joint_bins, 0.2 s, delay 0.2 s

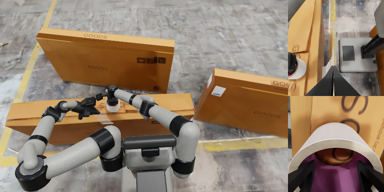R joints -49 -36 -58 -29 -28 40 -67, 461 221 804, -6 12 -99, 98 17 -4, 60. L joints -55 124 -60 -130 49 -22 -74, 253 252 1068, 1 -71 -70, -100 0 -1, 0. Camera -169 24 1924, 51 -3 -86, -6 -100 -1

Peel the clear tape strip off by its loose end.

137 130 134 118 112 132 124 255 128 128 128 128 128 128 128 0
